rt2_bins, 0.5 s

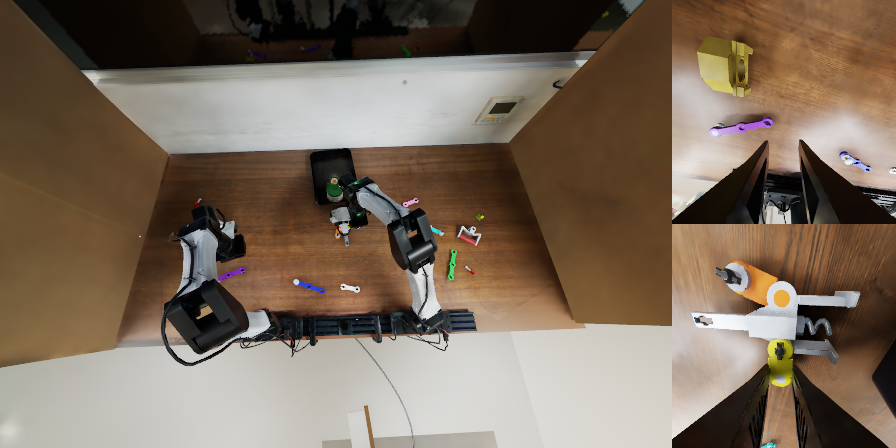R 371 -58 31, -6 -2 -100, 99 11 -6, 22. L 242 362 112, 1 -1 -100, 26 -96 1, 31. Camera 28 26 910, 37 0 -93, -4 -100 -1

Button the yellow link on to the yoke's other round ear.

0 124 129 129 130 128 80 255 128 128 128 128 128 128 173
